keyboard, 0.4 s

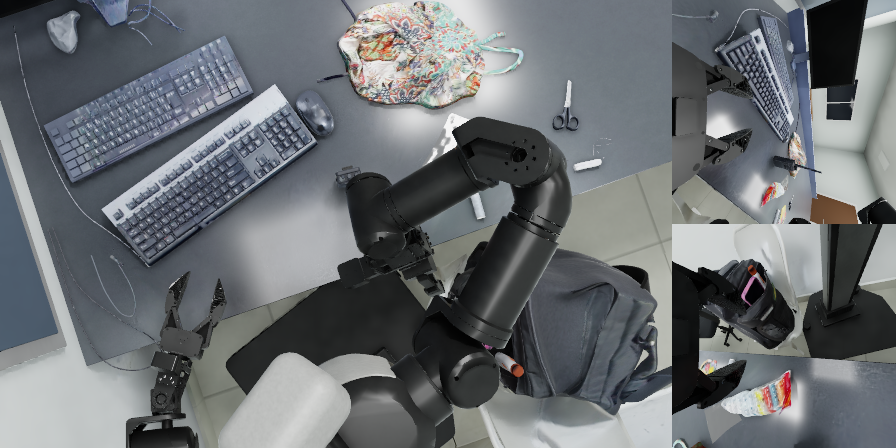R 199 1320 -35, 37 92 -12, -31 25 92, 85. L -270 1337 -67, 23 28 93, 97 0 -24, 58. Camera 1432, 0 100 3, 100 0 0

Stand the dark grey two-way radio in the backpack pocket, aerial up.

R> a81 r40 w49 k4 q22 j3 x5
